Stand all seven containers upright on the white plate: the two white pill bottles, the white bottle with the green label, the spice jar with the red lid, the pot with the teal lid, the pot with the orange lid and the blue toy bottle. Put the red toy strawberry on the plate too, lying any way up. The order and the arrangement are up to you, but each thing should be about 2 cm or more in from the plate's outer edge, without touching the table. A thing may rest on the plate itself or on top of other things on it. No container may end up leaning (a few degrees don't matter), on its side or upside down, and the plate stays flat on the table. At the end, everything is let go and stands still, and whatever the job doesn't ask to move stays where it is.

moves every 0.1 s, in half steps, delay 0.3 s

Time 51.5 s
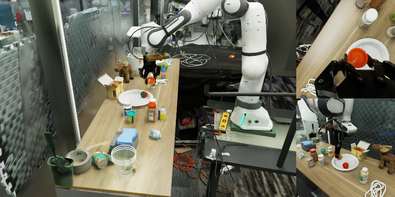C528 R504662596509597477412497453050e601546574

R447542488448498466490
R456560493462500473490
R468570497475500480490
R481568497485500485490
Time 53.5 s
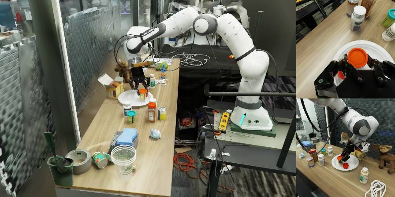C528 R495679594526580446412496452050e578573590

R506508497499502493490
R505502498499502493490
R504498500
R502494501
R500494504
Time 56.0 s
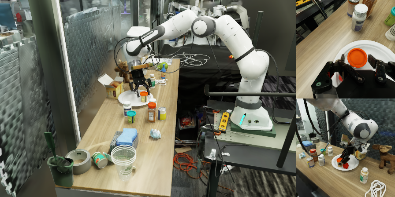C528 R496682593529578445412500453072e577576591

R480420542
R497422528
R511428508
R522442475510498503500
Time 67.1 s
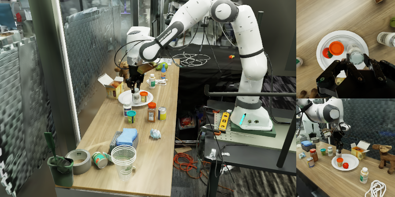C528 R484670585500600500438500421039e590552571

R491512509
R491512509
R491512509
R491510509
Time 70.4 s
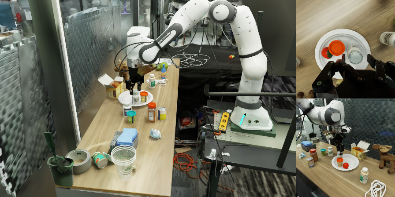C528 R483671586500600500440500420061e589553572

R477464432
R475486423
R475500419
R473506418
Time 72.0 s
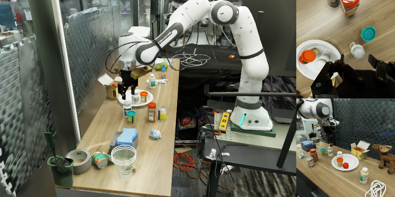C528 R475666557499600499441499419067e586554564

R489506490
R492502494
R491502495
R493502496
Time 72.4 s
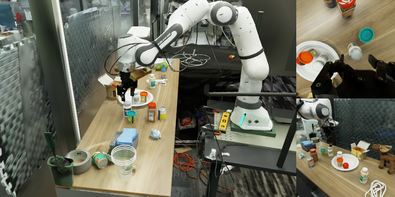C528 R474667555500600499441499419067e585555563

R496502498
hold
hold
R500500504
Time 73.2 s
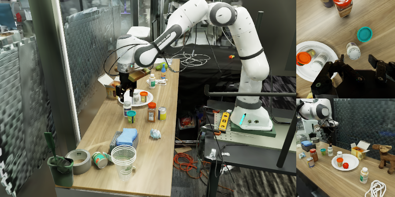C528 R473667554499600500440500420067e584555563

R498512499
R496520500
R491528500
R491522500
R491520500
R494518499
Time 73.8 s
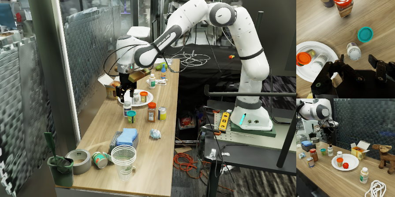C528 R473669554500600500440500420067e583556563

R496518500
R496520500
R498522499
R498518499
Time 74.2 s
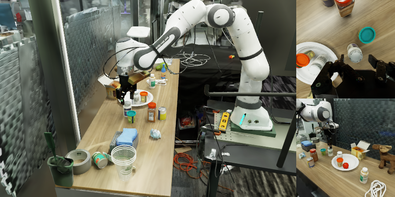C528 R473672554502600500440501420067e582557563

R498512499
R498508499
R498504499
hold
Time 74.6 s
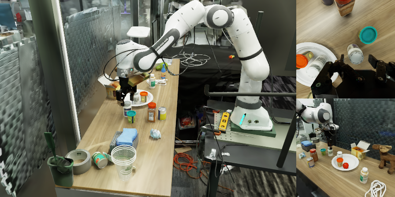C528 R473674555502600500440501420067e581558563

R498504499500500504460
R501504498501500503460
R504504500501500503460
R504500500499500502460
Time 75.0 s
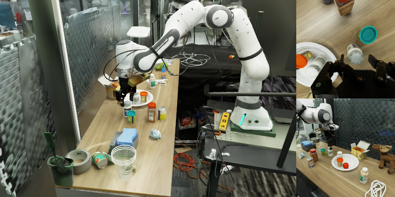C528 R473674554501600500440500420064e581558563

R504498500500500500460
R506496501500500500460
R506496501500500500460
R506496501500500500461
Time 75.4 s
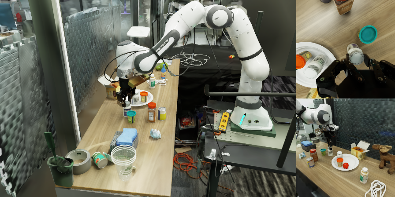C528 R472675554499600500440500420040e581558563

R506496501
R504496500
R502496501
R502498501
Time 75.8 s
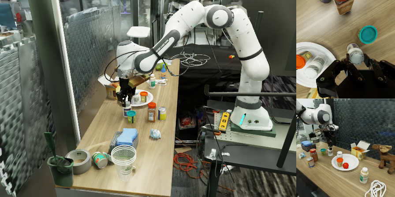C528 R473675554499600500440500420040e581558563

hold
hold
hold
hold
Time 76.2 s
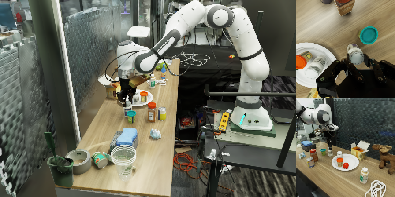C528 R473675554499600500440500420040e582557563

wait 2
R506478501
R514456503
R508424523
R504402540
R496390568
R488390587496498495490
R485410589494498494490
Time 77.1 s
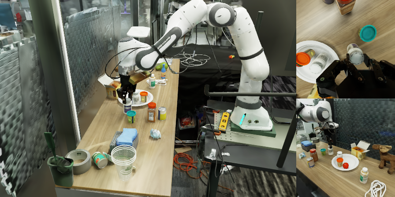C528 R473667558498600502439500421040e585555564

R484432586493496496490
R484450577493496496490
R486470549493494496490
R483480550493494496490
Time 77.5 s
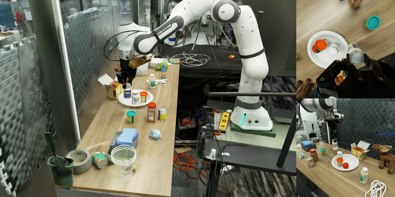C528 R472651573498600503438501422040e589552566

R480486555493494496490
R476490558491494495490
R473514560491496495490
R471536559491496495490
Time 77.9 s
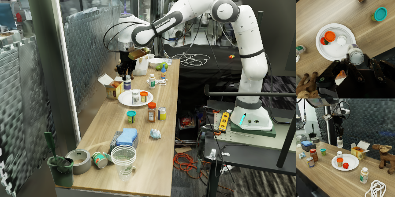C528 R472646583498600504438501422040e590552569

R473570538491494495490
R475592518493494496490
R474588502492494498490
R479586493493494501490
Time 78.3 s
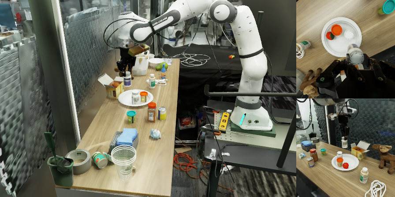C528 R471648593499600503438502422040e588554572

R484576492495494502490
R491568491495494502490
R495560493
R496546495
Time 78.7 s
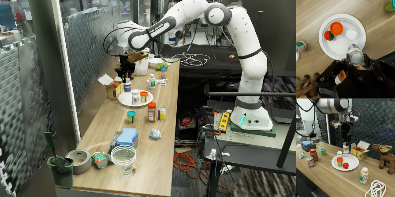C528 R470660594500600501438501421040e584558574

R496538495
R495534497
R495534497
R495534497
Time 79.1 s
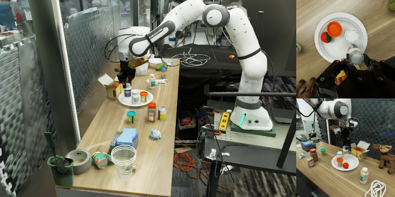C528 R471666593500600501438501421040e583559574

R495534497
R495534497
R495532497
R492526498
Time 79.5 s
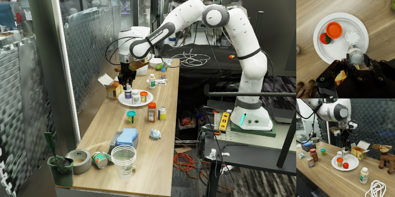C528 R471669593500600500438500421040e582560574

R492520498
R489516499
R489514499
R489514499
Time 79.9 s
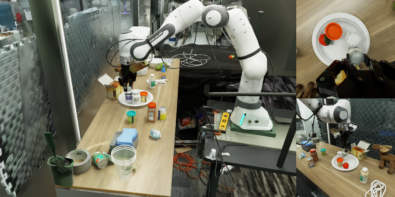C528 R472671593500600500438500421040e582560575

R489514499
R491512500
R491510500
R491504500
R491500500
R494496499
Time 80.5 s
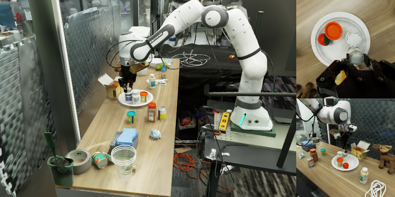C528 R472673593500600500440500420040e581561575

R496496498
hold
hold
hold
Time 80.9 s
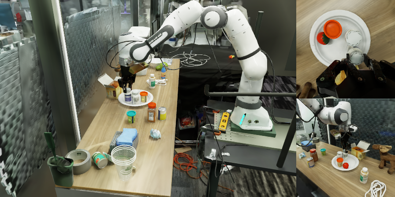C528 R471673593499600500440499420040e581561575

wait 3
R504506500
R504512502
R504510502501500498522
R502508501501500498522
R501502503503500499522
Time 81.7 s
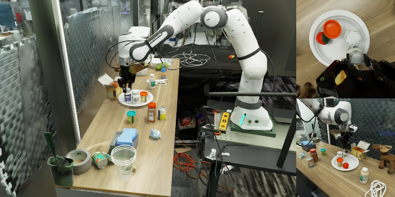C528 R471673593499600499440499420040e581561575

R499498502502500501516
R507480499502500501507
R517462498
R518444483
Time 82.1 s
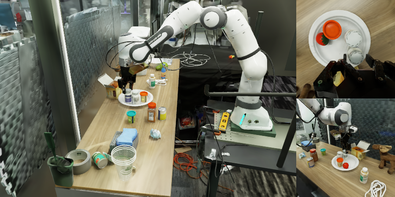C528 R471674593500600499440499420062e581562575

R520430466
R520436436501500498517
R521450414501502498517
R522470419501504498514
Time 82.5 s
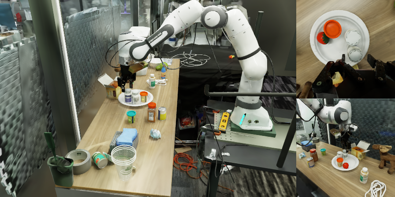C528 R470670592499600500440499420062e582560574

R529488416501504498505
R534500414
R537504413
R537508409502506501500
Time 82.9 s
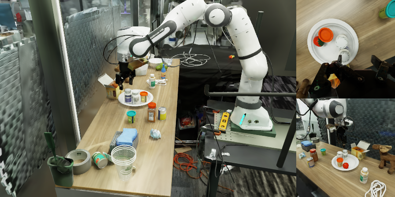C528 R470664580499600499442499419079e583557570

R536510406502506501500
R534510410503506504500
R534514410503506504500
R533516411503506504500
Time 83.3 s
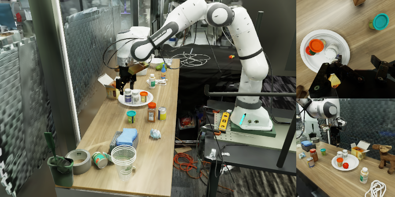C528 R473666567501600499442500419079e584556566

R532516418504504505500
R531516428504504505500
R528514442504504505500
R525510457504504505500
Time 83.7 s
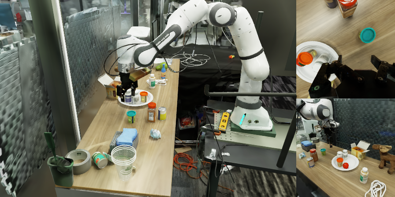C528 R475669552502600498441499419079e584555562

R522508466506504506500
R518504478506504506500
R517504482506504506500
R515506488506502506500
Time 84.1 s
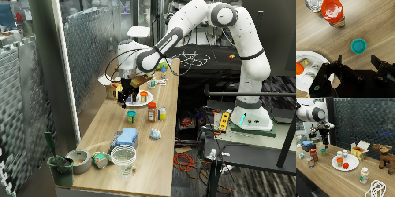C528 R477672543502600497441499419079e584555560

R515508490506502506500
R513510489506502506500
R513510489506504506500
R511510488506504506500
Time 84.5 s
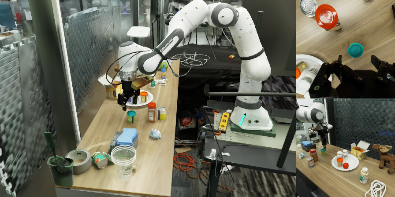C528 R478673540502600497441499419079e584555558

R509508491504502505500
R509506496504502505500
R507504499504502505500
R506504501504502505500
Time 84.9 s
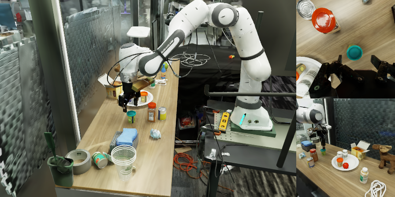C528 R479674538502600498440499420079e584555558

R506504501504502505500
R506504501504502505500
R506502501504502505500
R506498501
R505494503
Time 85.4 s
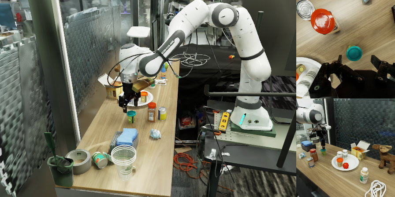C528 R479675538501600498440499420079e584555558

R506492506
R504492505
R503494504
hold
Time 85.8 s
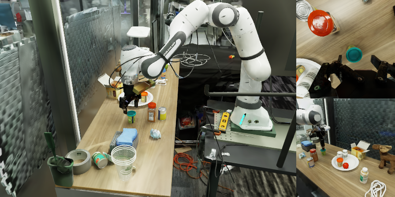C528 R479675538500600500440499420079e584555558

hold
hold
hold
hold
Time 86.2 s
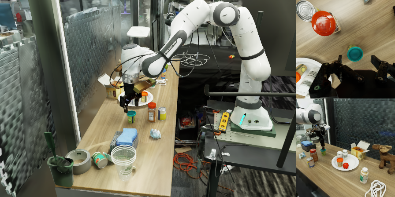C528 R480674539499600500440499420079e585554558

hold
R494512499
R492522498
R489530499
R488528498
R489530499
R492528498
R494528499
R496530500
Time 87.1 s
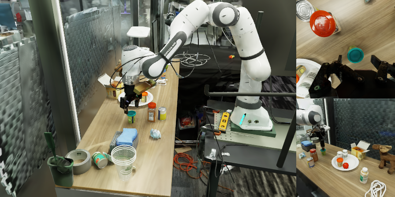C528 R480677538500600500440500420079e584555558

R497530501
R495524502
R494518503
R491514504
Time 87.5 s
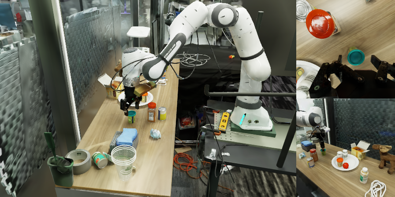C528 R480679538500600500440499420079e583556558

R491512504
R491512504500502500460
R491512504500502500460
R491512504500500500460
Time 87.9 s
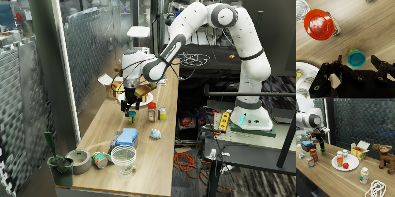C528 R481680538500600500440499420079e583556558

R492508503500500500460
R491504500500500500460
R494502499501500498460
R495502497501500498460
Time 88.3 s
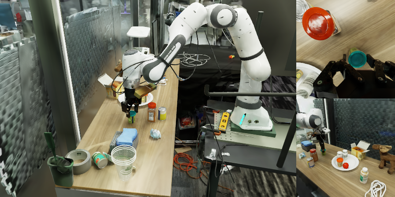C528 R480682539499600499440499420050e582557558

R496502498501500498460
hold
hold
R503502499
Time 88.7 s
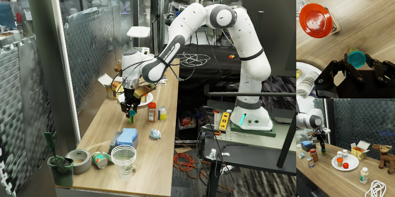C528 R479682539499600499439499420050e582557558

R504502500
R504502500
R504502500
R504502500
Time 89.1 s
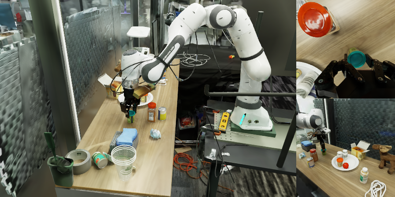C528 R479682538499600500440499420050e582557558

R512480502
R521460502
R522426523
R520394540
R523376573
R530370597
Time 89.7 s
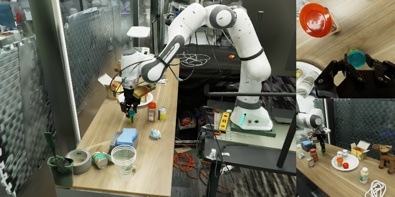C528 R480679540501600501439501421050e584555559

R536392603496496503490
R544414596494496503490
R548434584495496502490
R544454553493496501490
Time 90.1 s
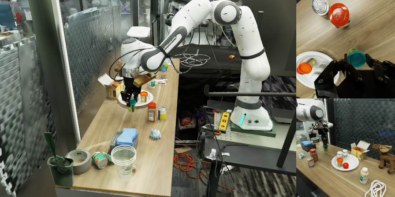C528 R480666552501600503438503421050e589551561

R543458552495496502490
R542460558494496503490
R543456573494496503490
R538460556494496503490
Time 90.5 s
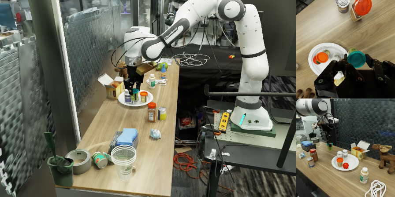C528 R484660565501600503438503421050e594548563

R538464561494496503490
R540468562494496503490
R541470572494496503490
R536472553494496503490
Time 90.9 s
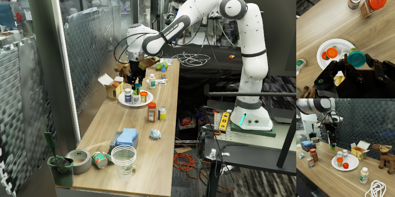C528 R487657576501600503438503421050e597546565

R536482555494496503490
R536488553494496503490
R535492545494496503490
R530506534493496505490
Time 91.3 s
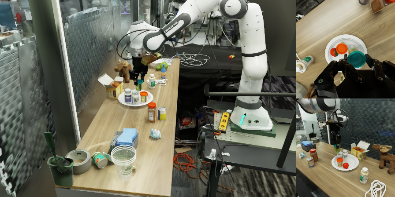C528 R490656587501600503438503421050e599546568

R522514518494496506490
R516520508494496506490
R508516502495496509490
R504516500495496509490
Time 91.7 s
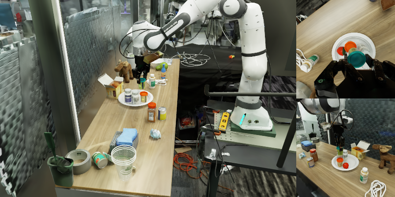C528 R494659594503600502438504421050e599546569

R503514499495496509490
R504512497495496509490
R503512499495496509490
R503510499495496509490
